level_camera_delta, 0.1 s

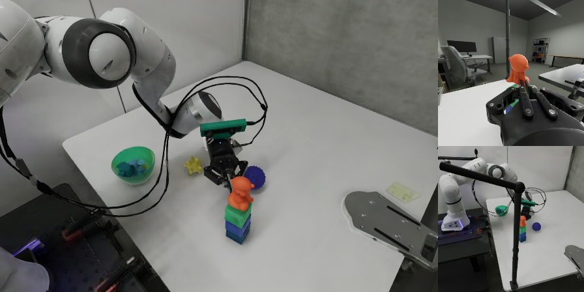R 36 514 385, 21 2 -98, -98 0 -21, 9. Camera 705, 0 68 73, 100 0 0

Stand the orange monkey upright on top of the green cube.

R499507499501501499492
